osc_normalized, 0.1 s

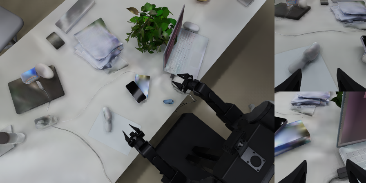R 425 -216 148, 91 9 -40, 10 -99 0, 54. L 446 222 177, 94 -8 -34, -8 -100 -1, 48. Camera 369 223 1244, 16 -19 -97, -75 -66 0

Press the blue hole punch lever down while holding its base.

[-0.038, 0.004, -0.039, -0.011, 0.023, 0.027, -0.11, -0.006, -0.010, -0.014, 0.005, 0.010, -0.033, 0.92]
